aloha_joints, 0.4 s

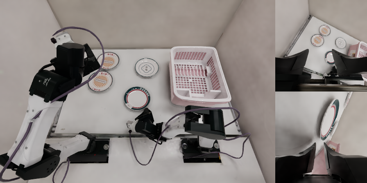R joints 78 106 35 24 46 -55, 200 -9 35, 79 31 -54, 48 25 84, 28. L joints -24 64 92 -62 -35 -35, 278 268 384, 85 24 -47, 37 -91 20, 91. Camera -104 39 843, 48 0 -88, -1 -100 -1
[-0.421, 1.122, 1.612, -1.081, -0.614, -0.603, 1.00, 1.370, 1.842, 0.604, 0.425, 0.801, -0.961, 0.30]

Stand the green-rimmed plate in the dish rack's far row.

[-0.421, 1.122, 1.612, -1.081, -0.614, -0.603, 1.00, 1.367, 1.844, 0.603, 0.508, 0.799, -0.995, 0.31]
